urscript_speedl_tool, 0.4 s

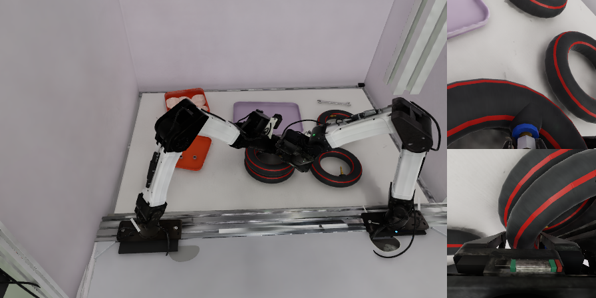R 250 869 808, -7 81 59, -85 -35 38, 43. L 212 849 856, 73 59 35, 64 -40 -66, 11. Camera 939, 0 71 71, 100 0 0

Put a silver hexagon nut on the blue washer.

speedl(in_tool([0.000, 0.000, 0.000, 0.00, 0.00, 0.00]), a=5) # right
rq_move(164) # right
speedl(in_tool([-0.003, -0.002, -0.002, 0.02, 0.01, 2.04]), a=5) # left
rq_move(255) # left
